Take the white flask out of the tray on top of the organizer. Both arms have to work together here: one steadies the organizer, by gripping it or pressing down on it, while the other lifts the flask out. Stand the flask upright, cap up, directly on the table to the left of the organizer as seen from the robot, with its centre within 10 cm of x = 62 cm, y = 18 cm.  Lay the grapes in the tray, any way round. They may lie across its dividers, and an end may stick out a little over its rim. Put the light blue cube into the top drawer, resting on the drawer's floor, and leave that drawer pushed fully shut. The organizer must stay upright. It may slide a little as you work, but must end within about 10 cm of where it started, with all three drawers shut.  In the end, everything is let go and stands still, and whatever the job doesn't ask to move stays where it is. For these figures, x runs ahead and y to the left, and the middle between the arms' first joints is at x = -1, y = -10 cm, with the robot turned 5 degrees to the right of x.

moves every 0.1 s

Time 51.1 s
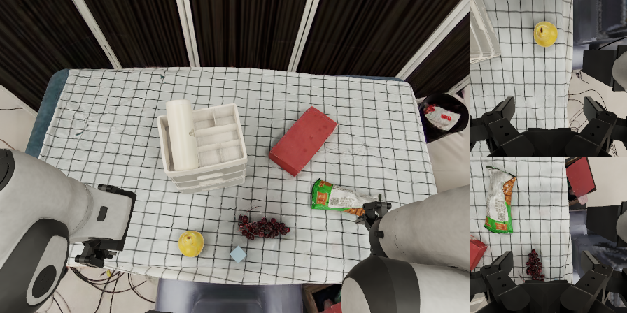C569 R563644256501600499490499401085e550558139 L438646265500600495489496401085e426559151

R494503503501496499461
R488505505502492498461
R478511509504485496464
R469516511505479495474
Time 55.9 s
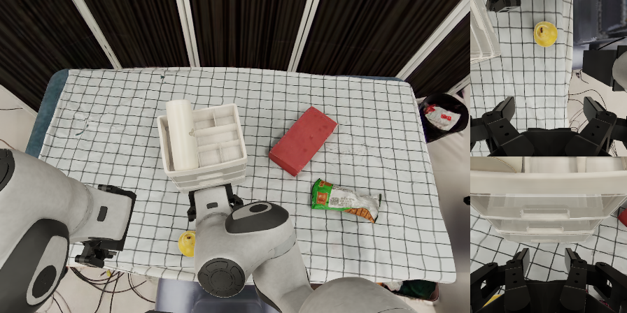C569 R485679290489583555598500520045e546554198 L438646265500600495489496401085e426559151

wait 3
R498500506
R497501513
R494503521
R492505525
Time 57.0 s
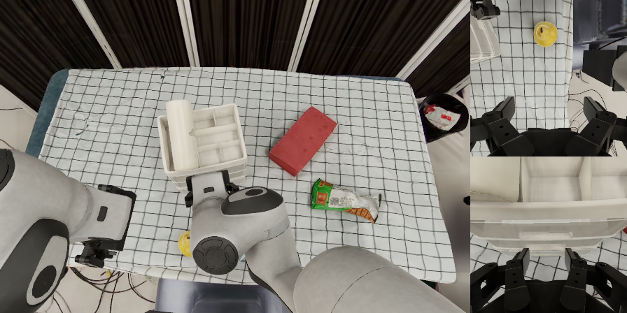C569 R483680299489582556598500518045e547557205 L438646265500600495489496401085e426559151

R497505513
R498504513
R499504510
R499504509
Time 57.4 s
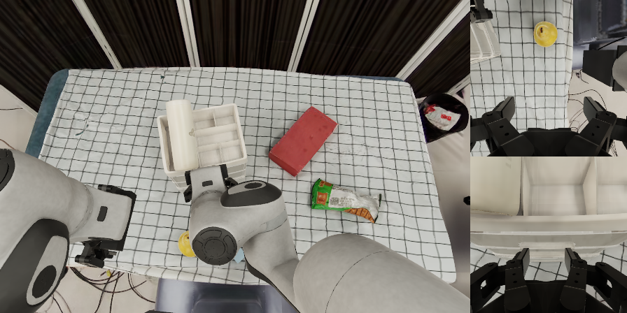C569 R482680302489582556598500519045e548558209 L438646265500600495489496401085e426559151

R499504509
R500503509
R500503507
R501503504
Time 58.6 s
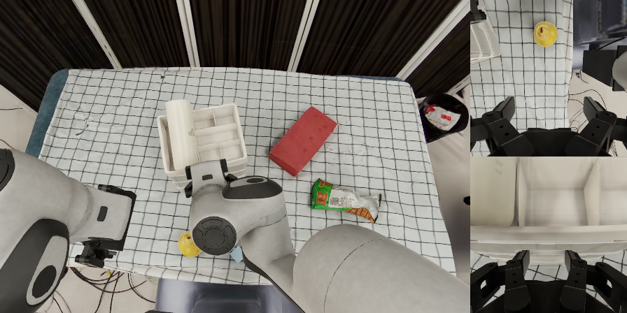C569 R482681304489583554598500520045e548559211 L438646265500600495489496401085e426559151

hold
hold
R499499500501500500515
R499499500501500501515
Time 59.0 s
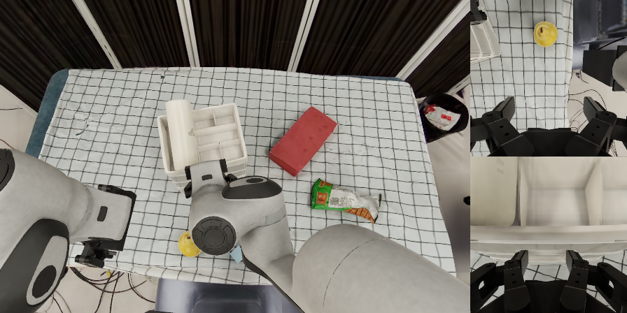C569 R482681304489583554598500520053e548560211 L438646265500600495489496401085e426559151

R499499500501500500512
hold
hold
hold
hold
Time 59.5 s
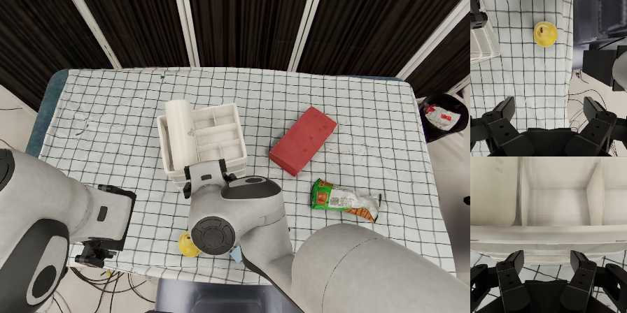C569 R481681304489583554598500520060e548560211 L438646265500600495489496401085e426559151

hold
hold
hold
hold
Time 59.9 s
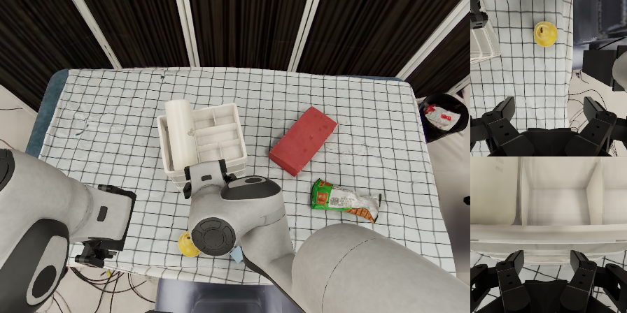C569 R481681304489583555598500520060e548560211 L438646265500600495489496401085e426559151

R502499497
R502499494
R503500489
R504500483
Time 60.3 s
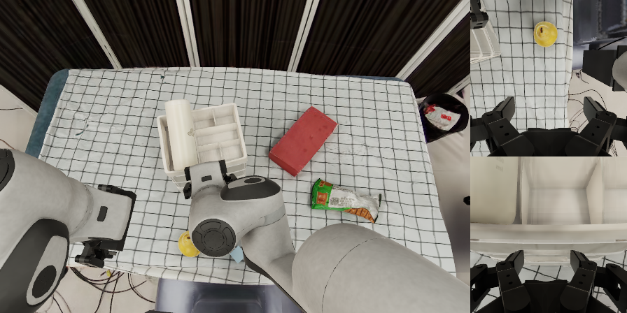C569 R481681304489583555598500520060e548559211 L438646265500600495489496401085e426559151

R506500476
R508500468
R509500462
R510500458
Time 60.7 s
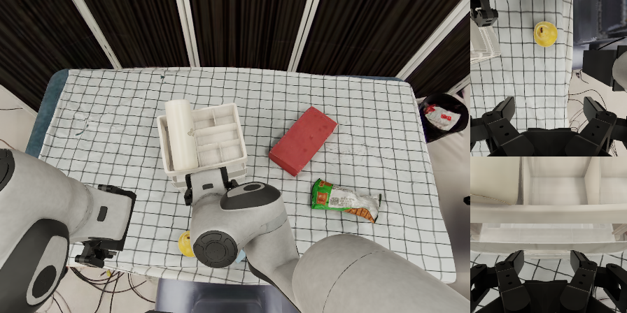C569 R482681300489582556598499520060e547558208 L438646265500600495489496401085e426559151

R510501456
R510501457
R509501464
R508501467
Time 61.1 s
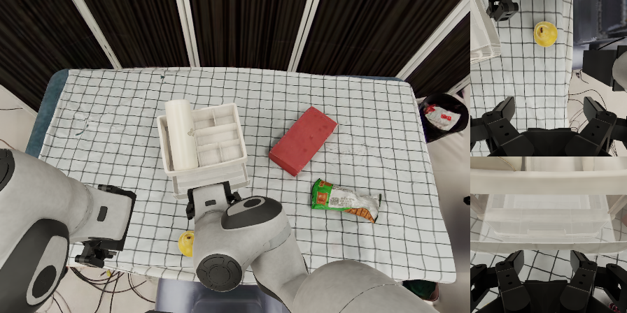C569 R484682292489582556598499520060e546556202 L438646265500600495489496401085e426559151

R507501470
R507501472
R507501474
R506501478
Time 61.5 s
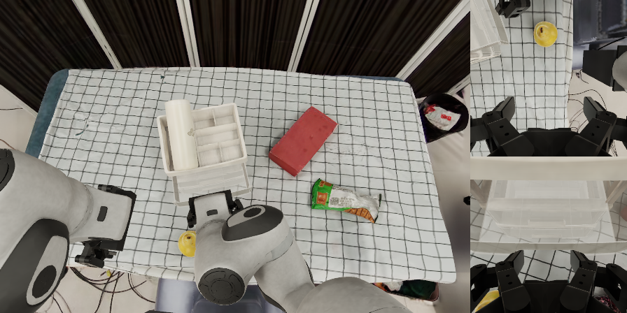C569 R485682287489582556598499520060e545554197 L438646265500600495489496401085e426559151

R505501479
R505501479
R506501479
R506501478
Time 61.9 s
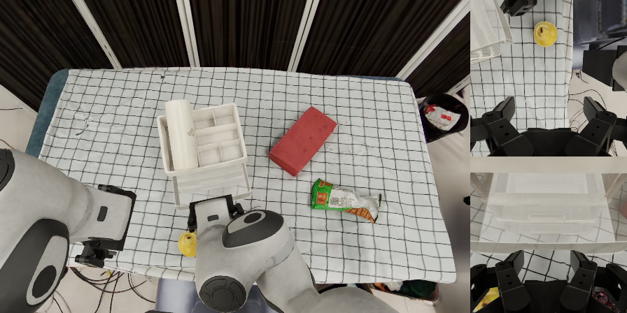C569 R485682284489582556598499520060e545554195 L438646265500600495489496401085e426559151

R505501481
R504501484
R504501486
R504501488
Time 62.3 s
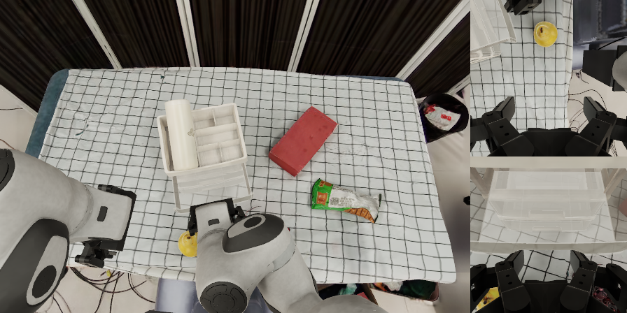C569 R486682283489582556598499520060e544553193 L438646265500600495489496401085e426559151

R503501488
R503501490
R503501492
R502501495
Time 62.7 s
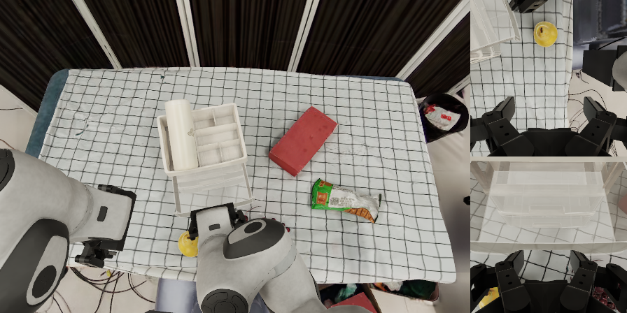C569 R486682280489583555598499520060e544553191 L438646265500600495489496401085e426559151

R501501498
hold
R500501502
R500501502
R500501502
R500501502
R500501502
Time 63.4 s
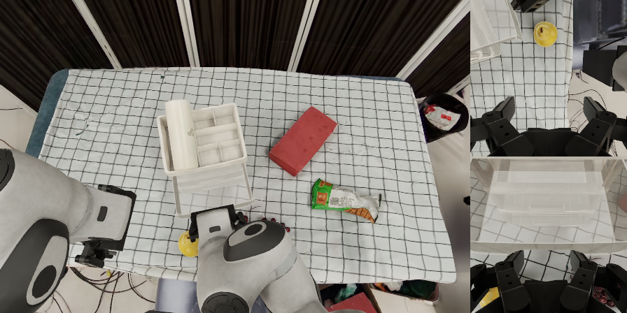C569 R486682279489583555598499520060e544553190 L438646265500600495489496401085e426559151

R500501502
R500501502
R500501502
R500501502499500500486
R500501502499500501486
R499501502499500501488
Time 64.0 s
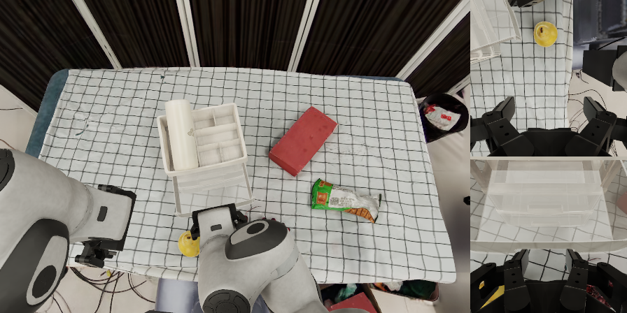C569 R487682280490583555598499520047e544553191 L438646265500600495489496401085e426559151

R497501500
R496500500
R500500500500500500500
R500500500
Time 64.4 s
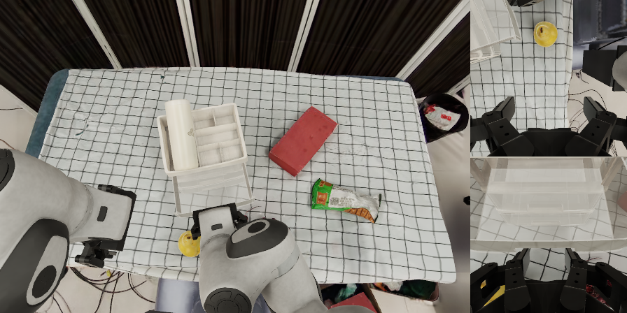C569 R487682280489583554598500520046e544553191 L438646265500600495489496401085e426559151

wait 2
R502500492
R504499484
R509501472497506501500
R513501463494511502500
R516502464492517502500
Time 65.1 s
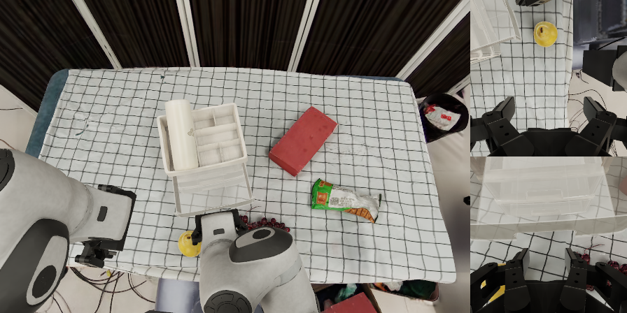C569 R488684275489586551599503516046e544553190 L438646265500600495489496401085e426559151

R518501468492520502500
R519501474491522501500
R521503478491523501500
R521504480490523501500
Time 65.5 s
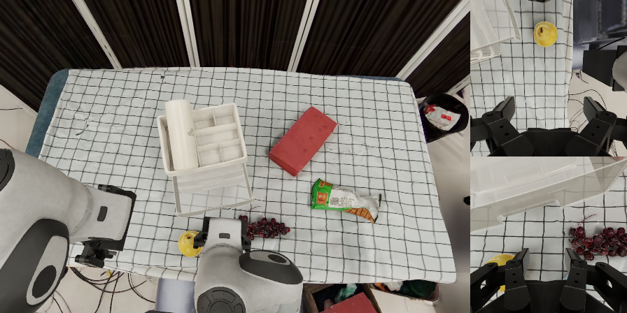C569 R491686267496591540599509491046e543552182 L438646265500600495489496401085e426559151

R520506481489523501500
R519506481488523501500
R517506481488523501500
R516506481488523502500
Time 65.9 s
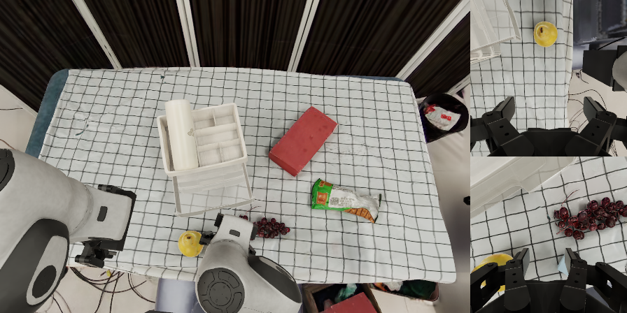C569 R495689263501596528594509466046e543551181 L438646265500600495489496401085e426559151

R515506481488523502500
R515506481488523502500
R513506481488522502500
R510504485491516501500
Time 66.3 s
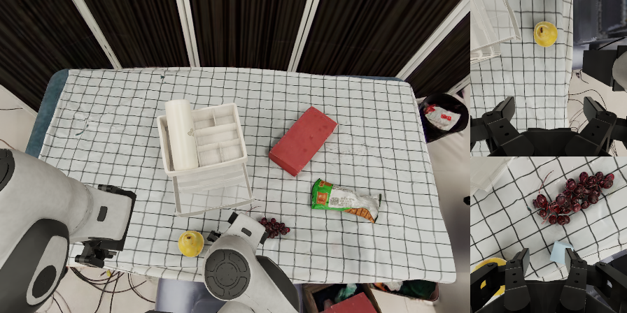C569 R498692259502599516583507445046e544551181 L438646265500600495489496401085e426559151

R508503486491514501500
R507503487492513501500
R506503487492513501500
R505502489493511501500
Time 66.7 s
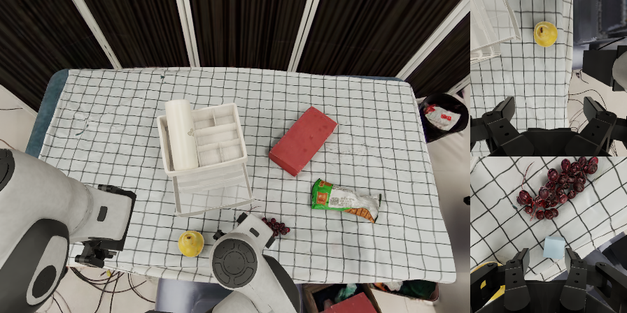C569 R500693256501600509575505434046e544551181 L438646265500600495489496401085e426559151

R504503489493511501500
R504503489492512501500
R503503490493511501500
R502501492495508500500
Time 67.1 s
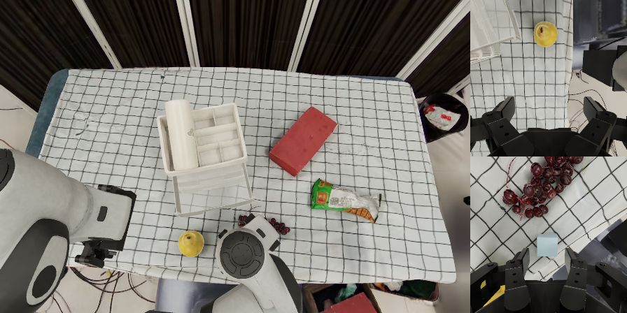C569 R502694254500600503568502427046e545551181 L438646265500600495489496401085e426559151

R500499495496504500500
R498498495497503499500
R498498496498502499500
R498498496
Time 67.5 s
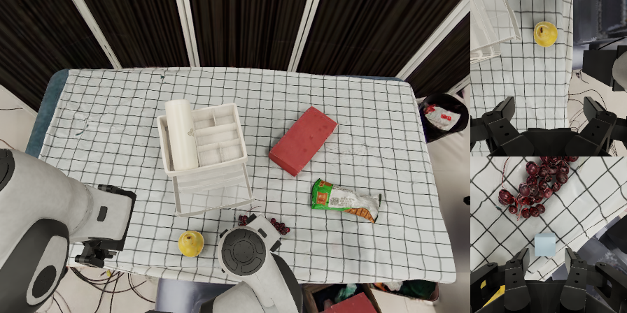C569 R502694254500600501567501426046e545551182 L438646265500600495489496401085e426559151

R498498497
R499498498
R499498499
hold
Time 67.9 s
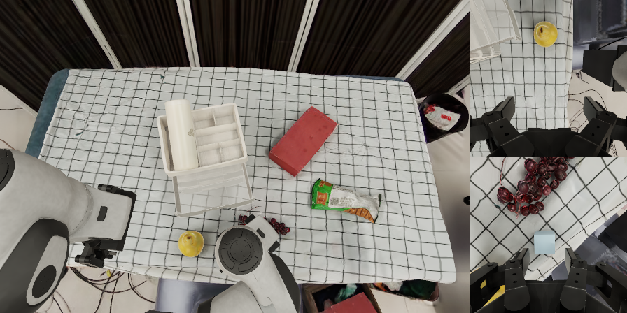C569 R501694253500600500566500425046e545551182 L438646265500600495489496401085e426559151

hold
hold
hold
R501508502500499500510
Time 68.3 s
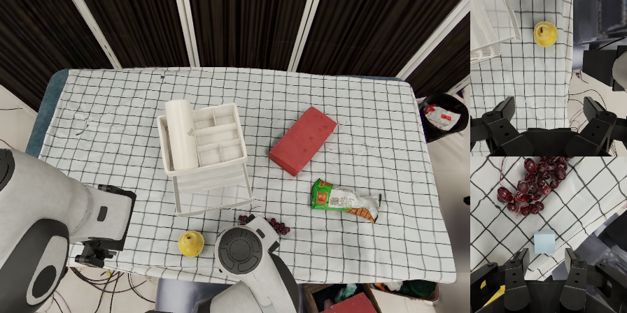C569 R501694253500600500566500424047e545551182 L438646265500600495489496401085e426559151

R500517503500498500510
R500528504500498500508
R499535505
R500535506
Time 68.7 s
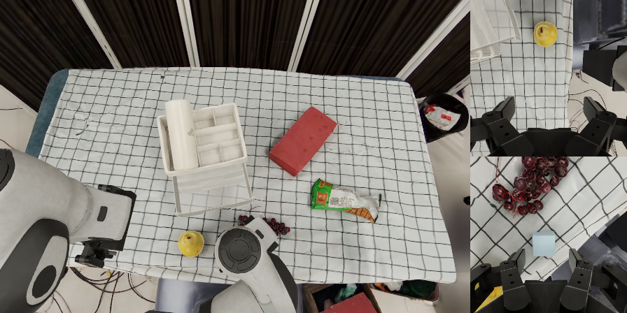C569 R501698253501600499566499425056e544552185 L438646265500600495489496401085e426559151

R500533506
R500528507
R499524507
R498520507
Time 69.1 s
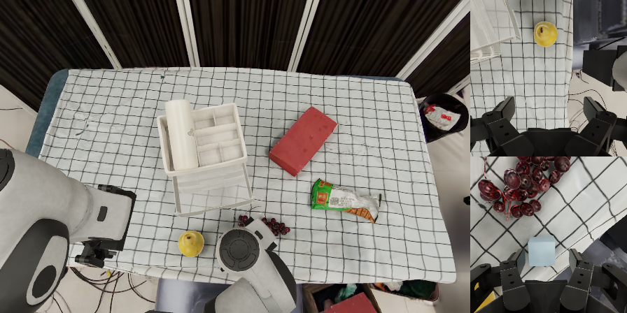C569 R502705253501600498566498425056e541554194 L438646265500600495489496401085e426559151

R498515506
R498513506502498501500
R498513506502498501500
R498514506502498501500
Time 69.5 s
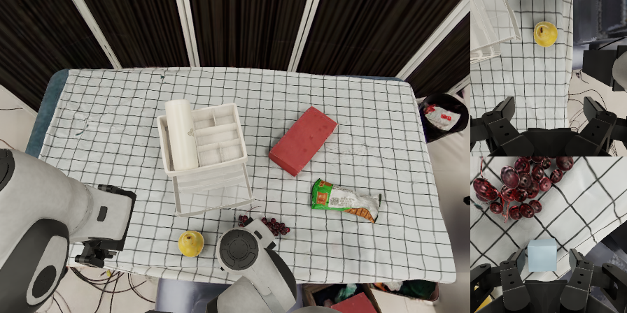C569 R502709253501600499566498425056e540555198 L438646265500600495489496401085e426559151

R498515505
R497513504
R497510504
R496507503
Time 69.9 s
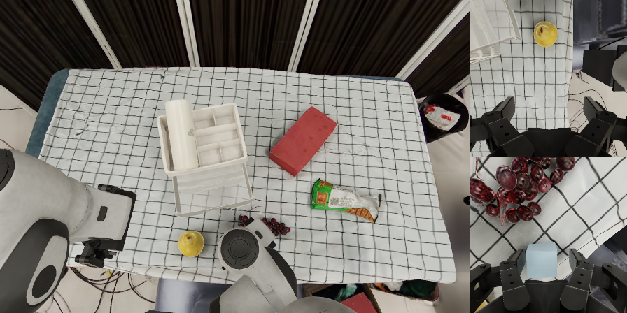C569 R502711253502600498566498425056e540556201 L438646265500600495489496401085e426559151

R496505503
R496504503502498502500
R496504503502498502500
R497504502
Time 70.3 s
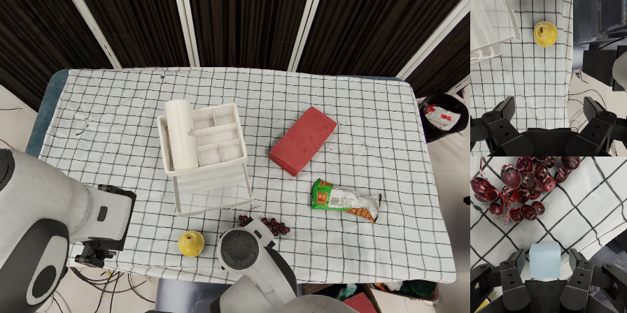C569 R501711254501600500567499426056e540557202 L438646265500600495489496401085e426559151

R499504501
R500502501
hold
R501499501
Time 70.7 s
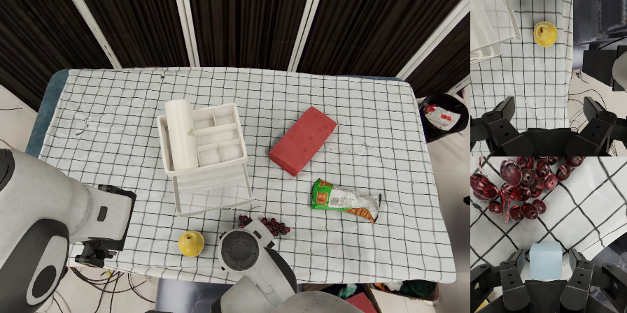C569 R501712254500600500567500426056e540557203 L438646265500600495489496401085e426559151

hold
hold
hold
hold
R500499499500500500460
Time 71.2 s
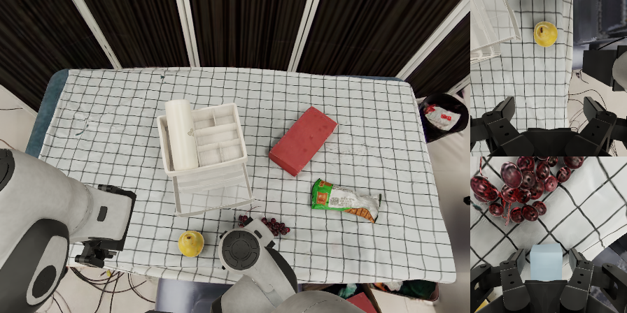C569 R501712254500600500567500426055e540557203 L438646265500600495489496401085e426559151

R500499499500500500460
R500499500500500500460
R500499500500500499460
R501499500500500499466
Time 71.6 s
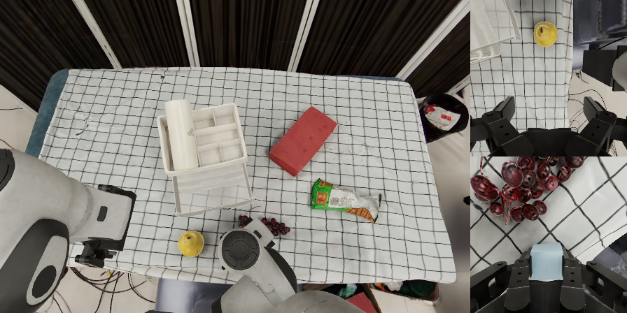C569 R501712254500600500567500426031e540557203 L438646265500600495489496401085e426559151

R501499500500500499469
R501499499500500500469
R501499500500500500469
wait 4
R501487499500498500490
R501475499500497500490
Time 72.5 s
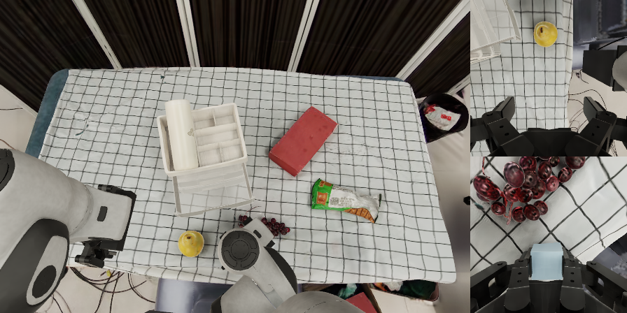C569 R501711255500600500568500426031e540556201 L438646265500600495489496401085e426559151

R501454500499492500490
R501437502500487500490
R500427506500481500490
R498424510501477500490
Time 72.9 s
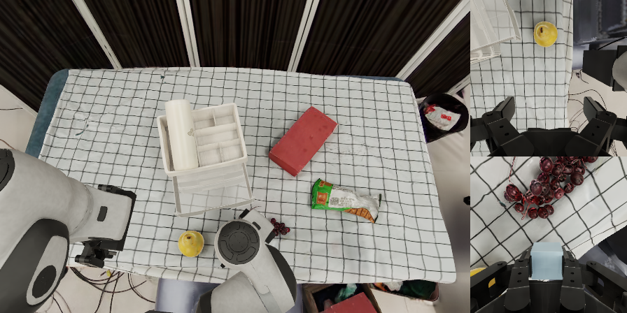C569 R501696257501600500576499435031e543552187 L438646265500600495489496401085e426559151

R497430512501475500490
R495438513500473501490
R493445514499473501490
R492450516497473502490
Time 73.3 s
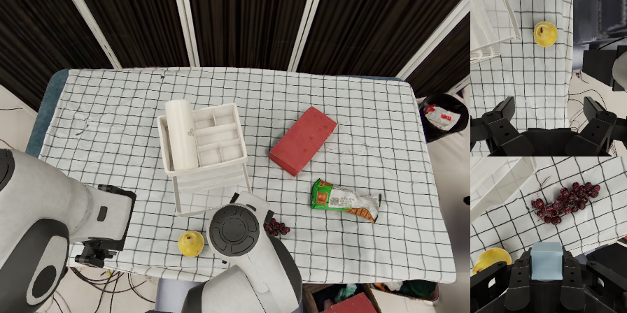C569 R501679261502600503588499453031e547551173 L438646265500600495489496401085e426559151

R490455519497473502490
R489459523497472502490
R487466529497472502490
R486471534497472501490
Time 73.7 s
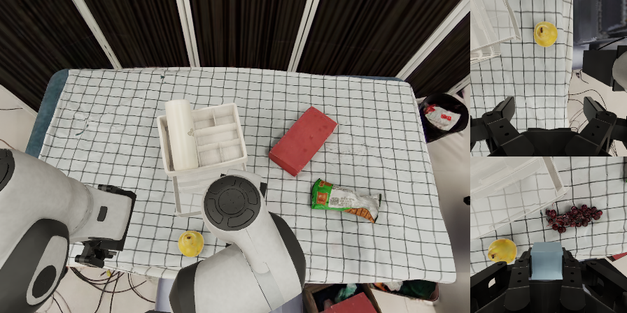C569 R500665268501600503597499477031e549551171 L438646265500600495489496401085e426559151

R485483541497473501490
R484494547497475500490
R484504545496479500490
R484513546496480499490
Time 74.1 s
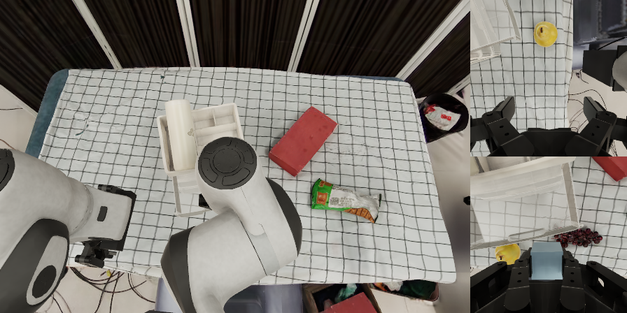C569 R497658279500600504600500500031e548551178 L438646265500600495489496401085e426559151

R484519548496480499490
R484520546497481499490
R487529536497486499490
R490535525497491500490
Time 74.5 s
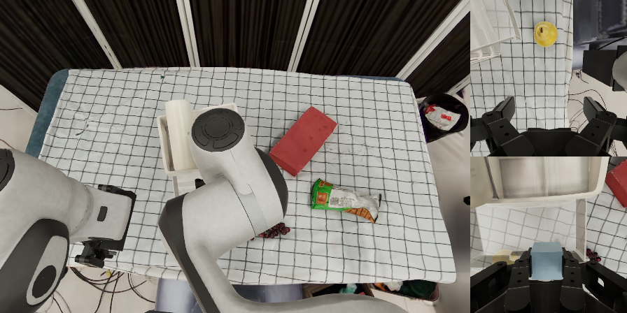C569 R494662291500600501599500516031e544553192 L438646265500600495489496401085e426559151

R493538517498494500490
R494531512499495500490
R495527510500496500490
R496522508500496500490
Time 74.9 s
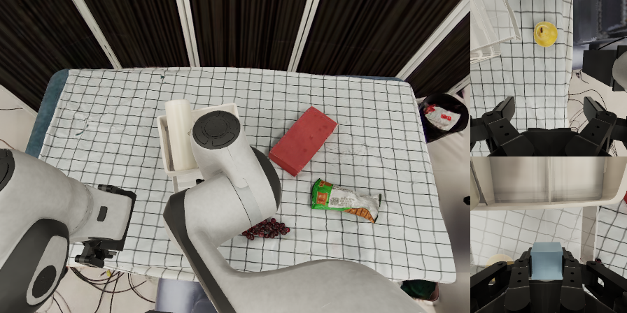C569 R493670293501600499598499518031e543555198 L438646265500600495489496401085e426559151

R496520508501497501490
R496519507501497501490
R496517506501497501490
R497517505501497500490
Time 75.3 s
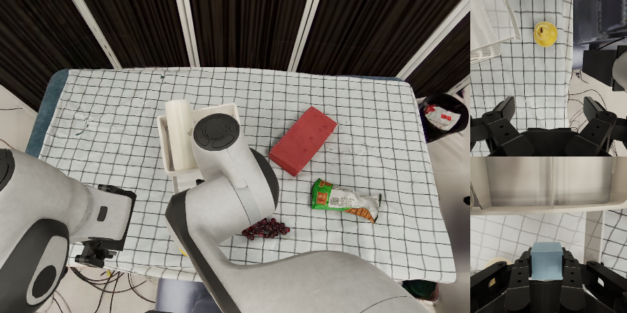C569 R493673293500600500598500519031e542556200 L438646265500600495489496401085e426559151

R498517504501497500490
R498518504
R498518503
R498515503
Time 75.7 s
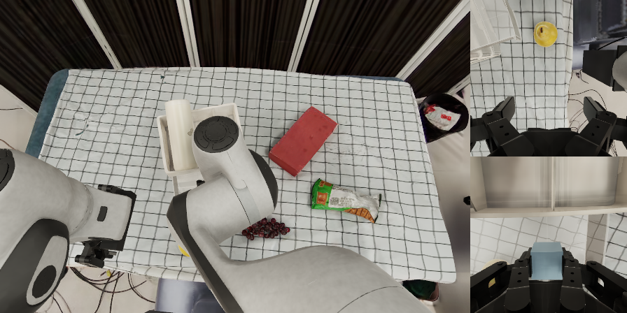C569 R493675294501600500598500519031e542556201 L438646265500600495489496401085e426559151

R498513503
R498510503
R498509503
R498509503
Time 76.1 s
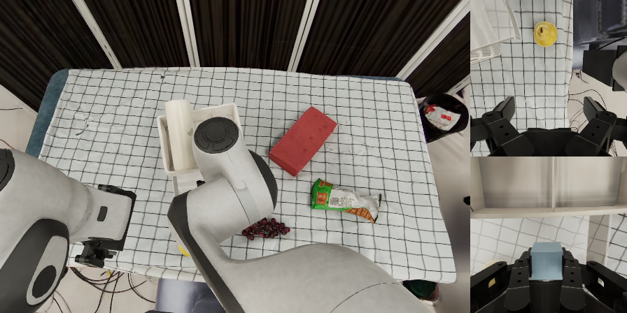C569 R493676294500600500598500519031e541556202 L438646265500600495489496401085e426559151

R498509503
R499508502
R499506501
R499503500
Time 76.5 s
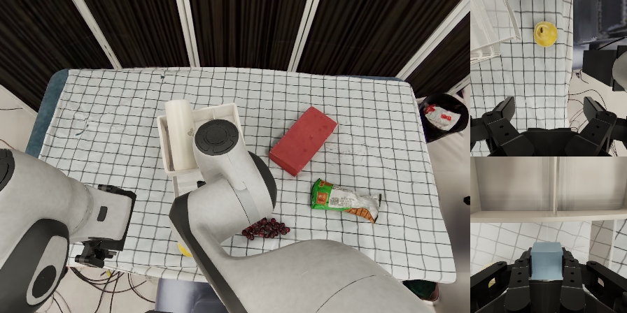C569 R492679295500600500598500521031e541557203 L438646265500600495489496401085e426559151

hold
hold
hold
hold
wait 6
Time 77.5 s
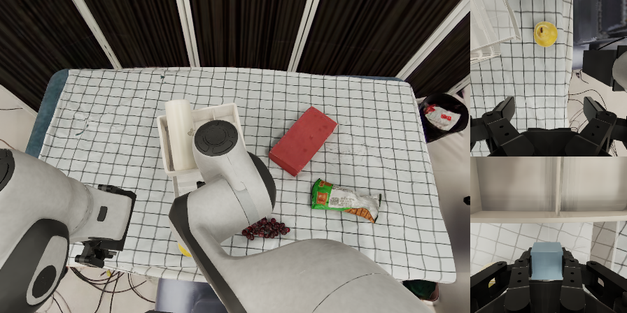C569 R492679295500600500598500521031e541557204 L438646265500600495489496401085e426559151

R500498500500500500515
R500499500500500500515
R500499499499500500515
R500500499499500500509
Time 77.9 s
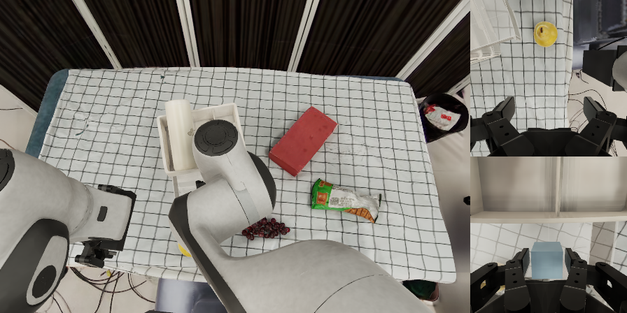C569 R492679295500600501598500521046e541557203 L438646265500600495489496401085e426559151

hold
hold
hold
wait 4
R500488500501500501500
